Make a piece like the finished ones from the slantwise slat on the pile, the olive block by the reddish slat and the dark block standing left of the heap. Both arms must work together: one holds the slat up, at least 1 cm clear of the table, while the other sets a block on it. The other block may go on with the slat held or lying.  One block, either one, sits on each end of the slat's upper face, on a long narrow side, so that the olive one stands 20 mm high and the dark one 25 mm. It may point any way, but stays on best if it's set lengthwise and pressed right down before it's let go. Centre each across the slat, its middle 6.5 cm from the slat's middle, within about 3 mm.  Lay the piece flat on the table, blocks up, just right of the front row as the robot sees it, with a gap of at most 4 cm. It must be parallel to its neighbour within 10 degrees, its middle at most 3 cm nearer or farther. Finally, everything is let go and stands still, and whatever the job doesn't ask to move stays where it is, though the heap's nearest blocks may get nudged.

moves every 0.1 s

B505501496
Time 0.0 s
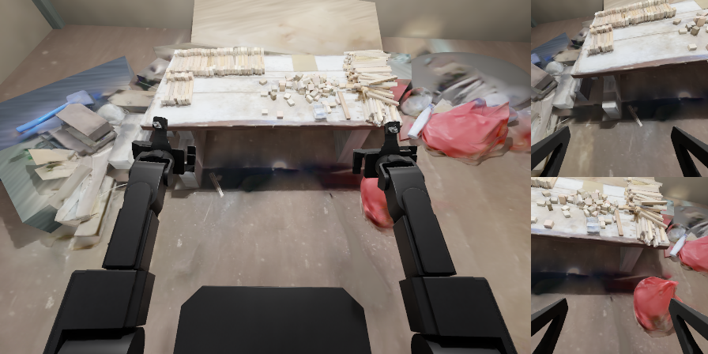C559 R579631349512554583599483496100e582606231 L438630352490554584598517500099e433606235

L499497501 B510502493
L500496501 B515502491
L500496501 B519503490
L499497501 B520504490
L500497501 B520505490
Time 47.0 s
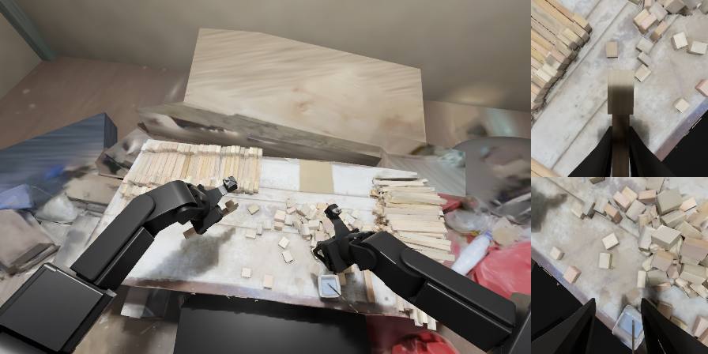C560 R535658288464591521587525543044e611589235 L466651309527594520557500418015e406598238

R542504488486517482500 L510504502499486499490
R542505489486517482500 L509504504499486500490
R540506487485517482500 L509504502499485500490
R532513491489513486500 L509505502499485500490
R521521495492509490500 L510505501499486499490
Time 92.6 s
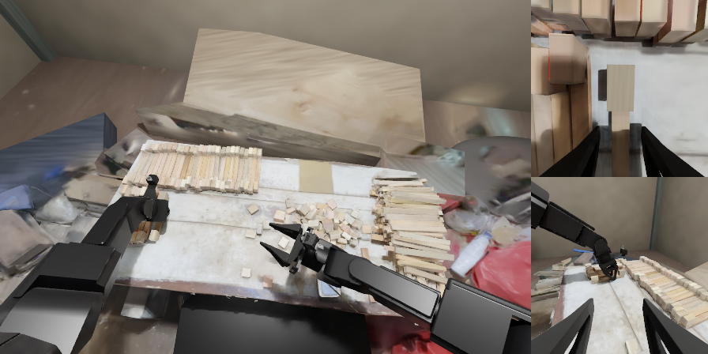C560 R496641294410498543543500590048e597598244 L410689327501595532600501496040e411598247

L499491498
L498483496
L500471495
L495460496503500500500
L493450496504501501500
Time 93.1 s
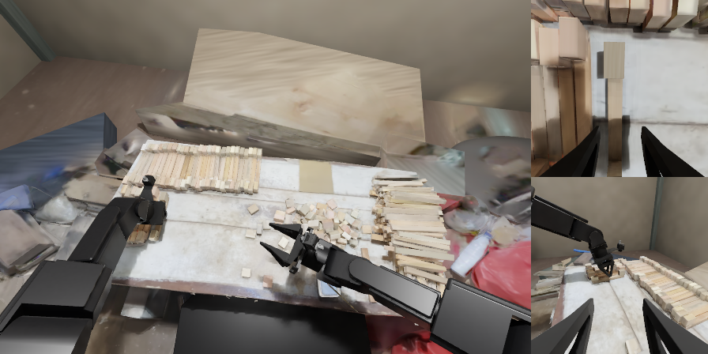C560 R496641294410498543543500590048e597598244 L411680321502596528600499497040e409599238

L494447495504501501500
L497455498505501501500
L497466501505501501500
L498481503
L496490503
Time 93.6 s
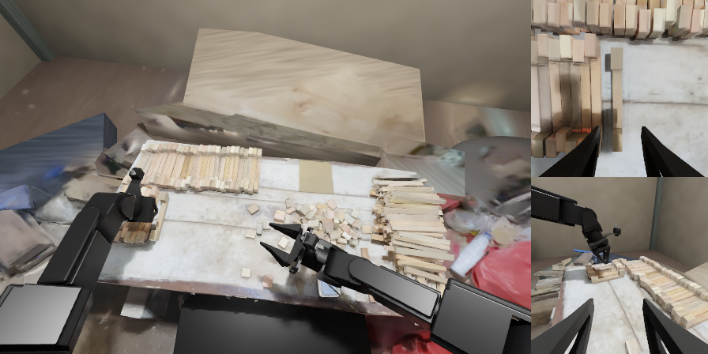C560 R496641294410498543543500590048e597598244 L411666319502595531600500495040e406598229

L496495502
L495495502
L495495502
L496497502
L498498501
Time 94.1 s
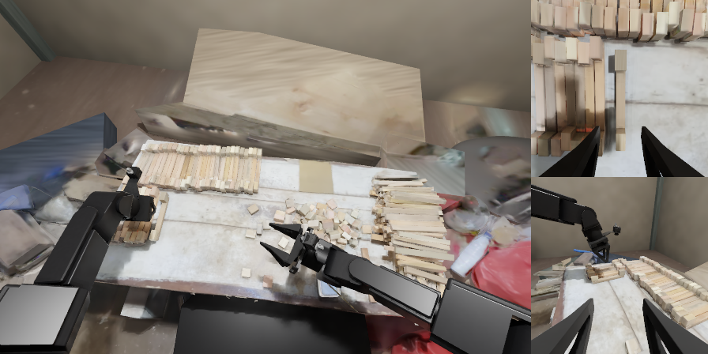C560 R496641294410498543543500590048e597598244 L410665319501595532600500496040e405598228

hold
hold
hold
hold
hold
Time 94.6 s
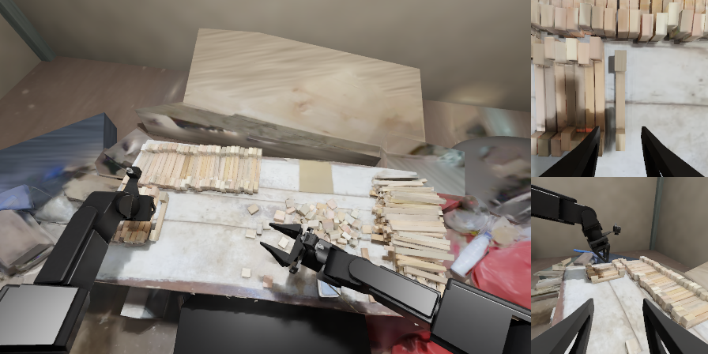C560 R496641294410498543543500590048e597598244 L410665319501595532600500496040e405598228

hold
hold
hold
hold
hold
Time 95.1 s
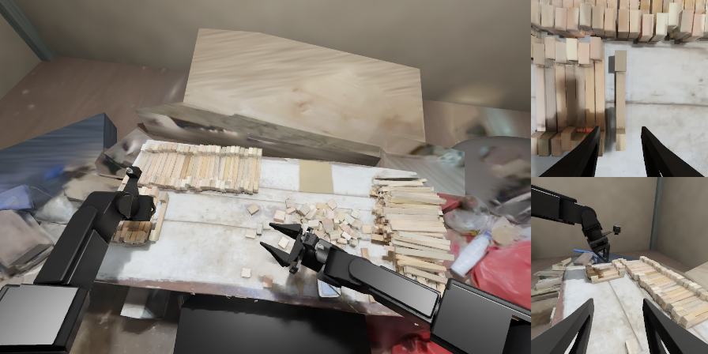C560 R496641294410498543543500590048e597598244 L410665319501595532600500496040e405598228

hold
hold
hold
hold
hold
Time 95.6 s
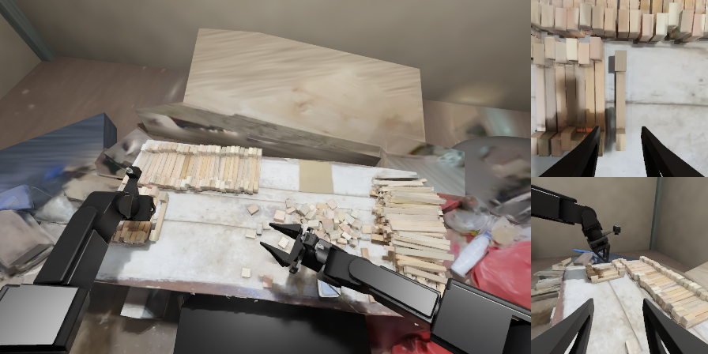C560 R496641294410498543543500590048e597598244 L410665319501595532600500496040e405598228

done
